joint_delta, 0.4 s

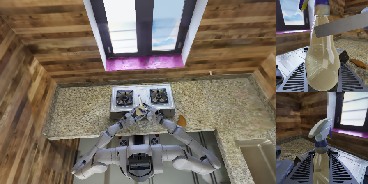R joints -120 -57 15 -156 58 -29 -6, 435 -36 304, 72 64 -26, 66 -75 0, 48. L joints 108 46 13 -140 -32 23 -10, 434 -34 205, 62 -75 -25, -77 -64 0, 97. Camera -154 -4 1446, 54 -1 -84, -5 -100 -2

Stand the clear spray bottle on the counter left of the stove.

R499501499500502501500534 L499498500498497503505459
